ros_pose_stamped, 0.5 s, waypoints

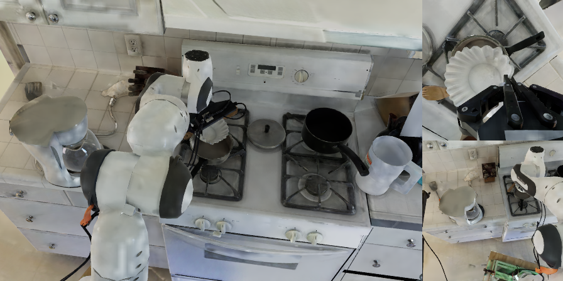R 615 177 178, 0 0 -100, -93 36 0, 3. Camera -83 -271 1201, 53 30 -79, 51 -86 1
pose: {position: {x: 0.6152, y: 0.1775, z: 0.1784}, orientation: {x: 0.566, y: -0.824, z: -0.001, w: 0.002}}
gripper: {position: 0.0028}

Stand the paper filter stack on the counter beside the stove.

pose: {position: {x: 0.5010, y: 0.3371, z: 0.1744}, orientation: {x: 0.499, y: -0.867, z: 0.000, w: 0.001}}
gripper: {position: 0.0000}
